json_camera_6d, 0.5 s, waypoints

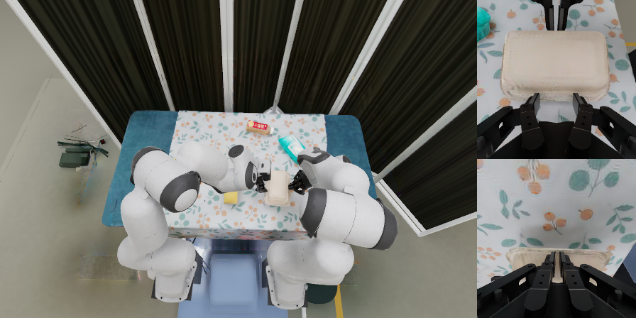R 262 134 1227, -49 36 79, -10 88 -46, 8. L 131 127 1240, 43 49 76, -11 86 -49, 50. Camera 1237, 2 -47 -88
{"right": {"position": [0.262, 0.134, 1.227], "rotation": [0.866, 0.304, 0.398, -0.097, 0.881, -0.462], "gripper": 0.008}, "left": {"position": [0.131, 0.127, 1.240], "rotation": [0.896, -0.132, -0.424, -0.106, 0.864, -0.493], "gripper": 0.050}}

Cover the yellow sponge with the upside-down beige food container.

{"right": {"position": [0.173, 0.134, 1.221], "rotation": [0.865, 0.295, 0.406, -0.076, 0.876, -0.476], "gripper": 0.008}, "left": {"position": [0.068, 0.127, 1.225], "rotation": [0.883, -0.161, -0.441, -0.076, 0.877, -0.474], "gripper": 0.050}}
